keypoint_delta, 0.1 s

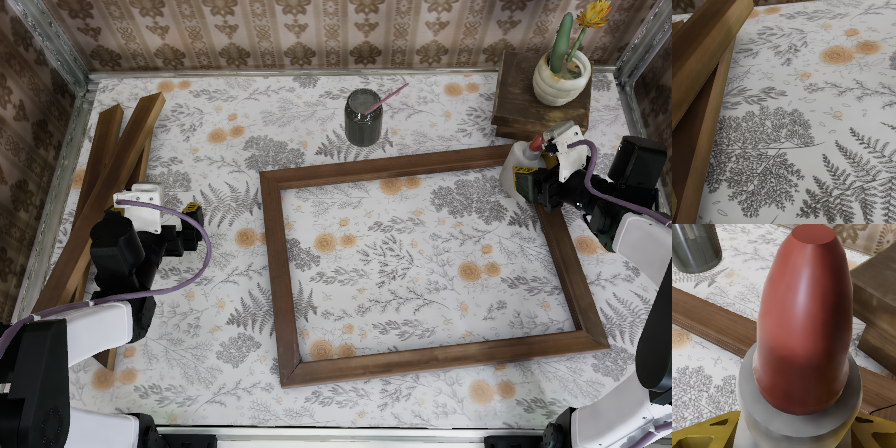R 301 747 458, -52 46 72, 81 2 58, 35. L -326 776 401, -3 41 91, 100 7 0, 93. Camera 855, -3 90 43, 100 3 0

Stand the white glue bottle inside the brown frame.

R499514511492493494476489495 L500500500
